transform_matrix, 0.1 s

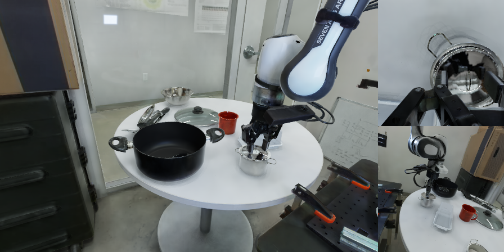R 375 47 83, -1 0 -100, 27 96 0, 47. Camera 39 552 446, 74 -50 -45, -56 -83 2
matrix: -0.962 0.274 -0.006 0.375 0.274 0.962 -0.003 0.047 0.005 -0.004 -1.000 0.083; gripper: 0.047

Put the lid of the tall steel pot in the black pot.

matrix: -0.961 0.275 0.000 0.381 0.275 0.961 -0.006 0.049 -0.002 -0.005 -1.000 0.083; gripper: 0.007
